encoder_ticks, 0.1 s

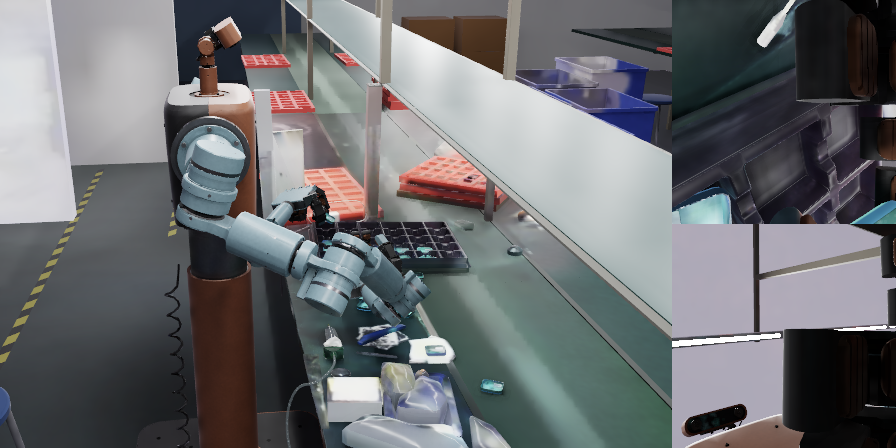R joints 161 -65 -34 63 -153 -58 -145, 357 -104 204, 2 21 98, 46 -87 18, 57, tips -73 -69 112, -85 -134 118, -64 -150 116, -14 -82 62, 5 -92 54. L joints -62 -109 -67 83 -53 93 -130, 298 348 91, 42 1 -91, 10 99 6, 33, tips -69 78 103, -77 128 113, -49 126 108, -12 83 61, 8 92 54. Camera 40 -1768 853, 13 93 -34, 99 -14 0
3885,1312,1661,2763,303,1383,393,57,-73,-69,112,-85,-134,118,-64,-150,116,-14,-82,62,5,-92,54,1340,812,1290,2993,1439,3110,574,33,-69,78,103,-77,128,113,-49,126,108,-12,83,61,8,92,54

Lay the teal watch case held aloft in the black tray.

3883,1309,1660,2760,303,1384,394,60,-73,-69,112,-84,-133,118,-64,-150,116,-14,-81,62,5,-92,54,1324,808,1271,2950,1434,3120,546,31,-69,78,103,-77,128,113,-49,126,108,-12,83,61,8,92,54
